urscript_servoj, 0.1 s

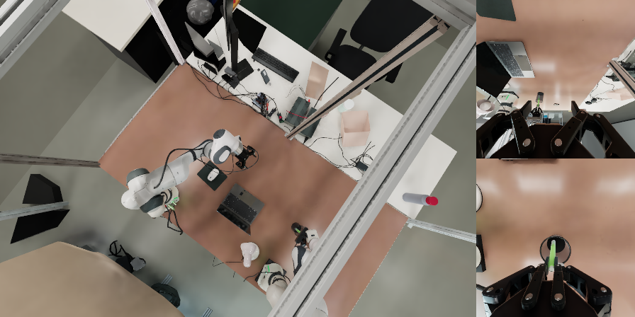R joints 0 -14 6 -157 1 143 -86, 380 -489 148, -1 0 -100, 100 3 -1, 14. L joints -20 11 -5 -105 -44 126 -92, 568 142 354, 1 -65 -76, 100 2 0, 86. Camera 455 166 1528, 7 5 -100, 59 -81 0
servoj([0.0049, -0.2434, 0.1042, -2.7433, 0.0138, 2.4903, -1.5003]) # right
rq_move(213) # right
servoj([-0.3509, 0.1882, -0.0879, -1.8339, -0.7763, 2.1983, -1.6083]) # left
rq_move(2) # left

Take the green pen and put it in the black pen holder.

servoj([0.0025, -0.1740, 0.1061, -2.7531, 0.0040, 2.5763, -1.4907]) # right
rq_move(255) # right
servoj([-0.3509, 0.1895, -0.0879, -1.8330, -0.7763, 2.1983, -1.6083]) # left
rq_move(1) # left
